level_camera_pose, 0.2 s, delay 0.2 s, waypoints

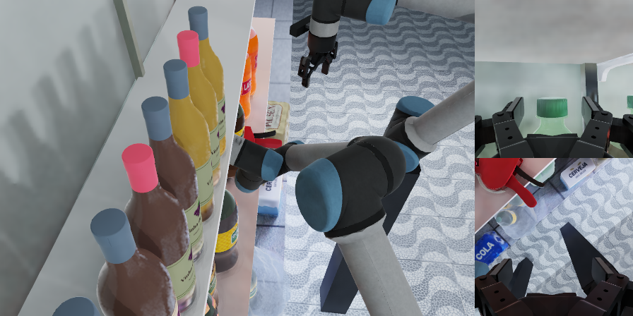R 232 674 955, 2 100 1, 72 -2 69, 85. L -172 649 735, -91 -28 30, 31 0 95, 62. Camera 982, 0 73 68, 100 0 0
R558668489502600501572498569085 L457662434409472530531500595062

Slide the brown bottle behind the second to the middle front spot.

L457662434409472529530500595022
